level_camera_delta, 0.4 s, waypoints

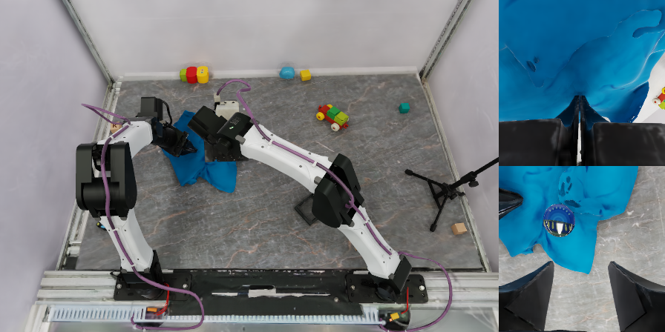R -96 822 509, -9 82 57, 100 7 5, 64. L -214 901 582, 30 87 39, 53 -49 69, 0. Camera 945, -3 87 50, 100 4 0

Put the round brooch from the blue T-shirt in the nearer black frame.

R465502525527488495499 L496520494499499499500
